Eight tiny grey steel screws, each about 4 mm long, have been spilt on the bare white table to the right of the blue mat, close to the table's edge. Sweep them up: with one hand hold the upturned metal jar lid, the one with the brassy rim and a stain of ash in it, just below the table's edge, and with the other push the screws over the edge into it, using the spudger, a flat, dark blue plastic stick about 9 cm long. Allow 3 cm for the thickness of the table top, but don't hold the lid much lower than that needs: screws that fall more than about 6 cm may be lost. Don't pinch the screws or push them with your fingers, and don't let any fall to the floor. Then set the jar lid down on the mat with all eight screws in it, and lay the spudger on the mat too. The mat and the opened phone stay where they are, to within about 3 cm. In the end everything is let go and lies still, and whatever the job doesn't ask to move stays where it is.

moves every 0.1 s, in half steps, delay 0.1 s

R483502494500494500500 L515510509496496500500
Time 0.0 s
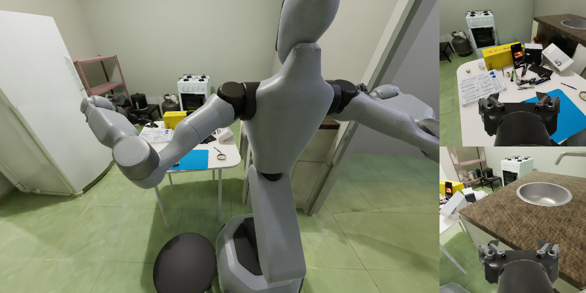C533 R656599492456557570585500553090e676568354 L406600453526560576595498470090e449570332

R468504487498488499500 L530518520490494496500
R428510472496474500500e514448499 L565536532484490495500e506476487
R395512461496462500500e524434507 L585548538480486495500e505472484
R371512450493454500500 L593548528480490495500
R364508447493450500500 L578538522486492496500
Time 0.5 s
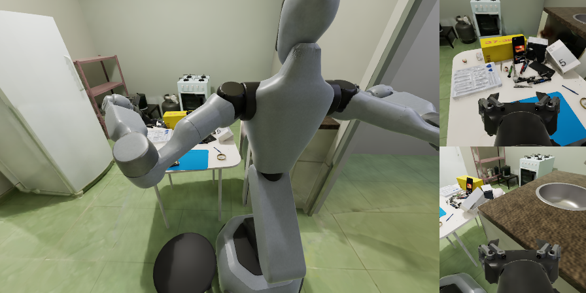C533 R637600485440558555569502572090e680560357 L419609460520569570598491482090e449564330

R359504447493452500500 L568532518488490497491e494426487
R359504447490454501500e544462562 L570538512486490496491e487396490
R357502446490454501500e549460577 L574542510485492498486
R360502445492456502500 L574540510485490498490
R360504445492460502493 L577536512485490498487e474422524
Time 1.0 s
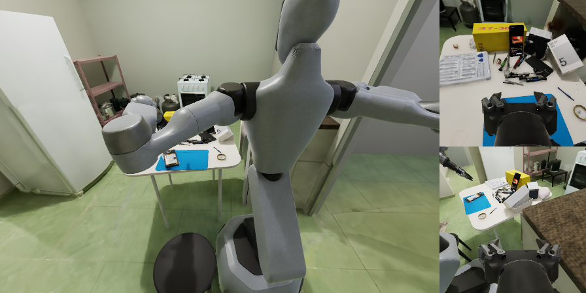C533 R603600472424560523535509593090e690553375 L434617465514575565599487495076e447551330

R361508443492462502493 L576538509483492497491e469430532
R360514445493464500493 L575538508483492497487
R364520447496468500500e526472666 L572534509485490498491
R369530450497472498500 L574532510485490498488
R373538451497476498500 L572532509485490498492
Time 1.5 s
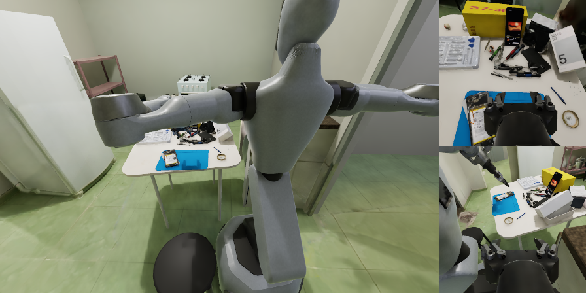C533 R568605462420560499509513599082e696549410 L450626468508583555598485509059e439541339

R381548458499482497495 L570532508485490498489
R388554460499486497495 L569530509486490496492
R393562465500490496495 L572532509484488495488
R393568472503494495500 L572534509483488497491
R395580480506498494500e377518671 L581538510479486496485
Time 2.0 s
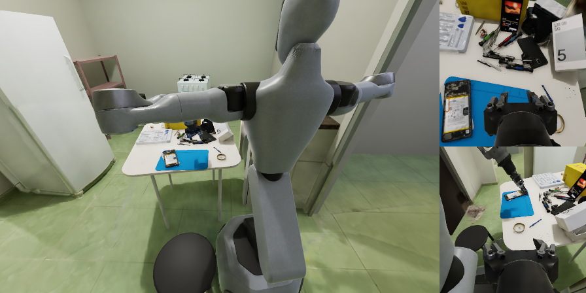C533 R539618455423563493500510599076e681549455 L466634470504590544596484524042e428543360

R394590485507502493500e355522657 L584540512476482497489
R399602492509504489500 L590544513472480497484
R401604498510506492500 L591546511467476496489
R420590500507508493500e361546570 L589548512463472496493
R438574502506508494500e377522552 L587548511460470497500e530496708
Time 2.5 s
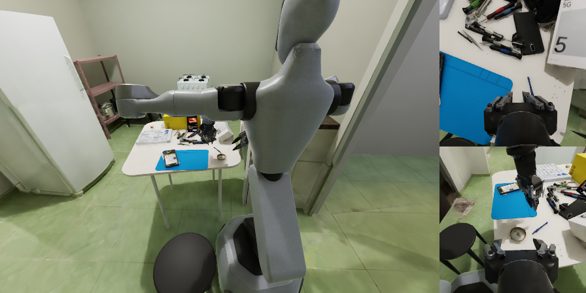C533 R514641454427568502506503600076e650559485 L488645472500598518587491548023e421549398

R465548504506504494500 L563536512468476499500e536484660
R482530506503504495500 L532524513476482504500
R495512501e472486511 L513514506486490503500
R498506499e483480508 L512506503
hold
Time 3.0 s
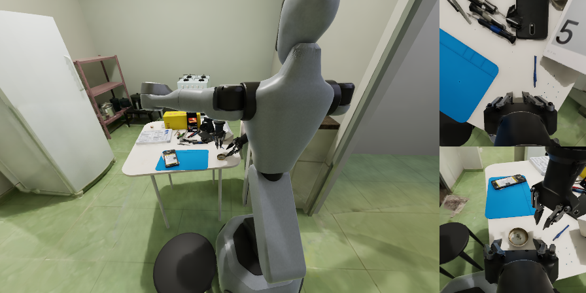C533 R509648454429570506508500600076e635561491 L498651473499600499580501561023e426554424

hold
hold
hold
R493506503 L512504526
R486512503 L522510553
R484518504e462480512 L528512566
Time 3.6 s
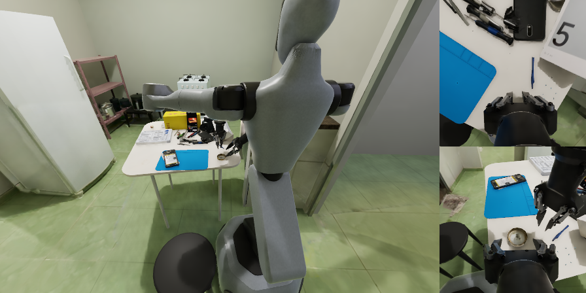C533 R508648455429570506508499600076e633559492 L499651476499600499580501560023e427555427

R485518502e457474513 L523512566501502498500
R494512506 L514506539
R500506504 L502502515
hold
hold
